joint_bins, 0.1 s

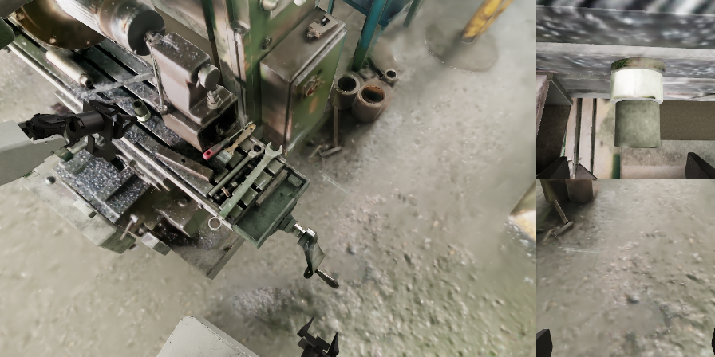R joints 23 -4 -1 82 -3 9 0, 440 -264 -367, 93 -3 -37, -3 -100 2, 89. L joints 79 90 -95 -103 -86 -21 11, 611 534 75, 78 -4 -62, 5 100 -1, 63. Torso joints -243. Base. Camera 383 -69 820, 33 20 -92, 52 -86 0

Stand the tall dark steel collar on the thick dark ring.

128 128 128 128 128 128 128 252 129 136 130 121 128 126 128 182 128 128 128 128
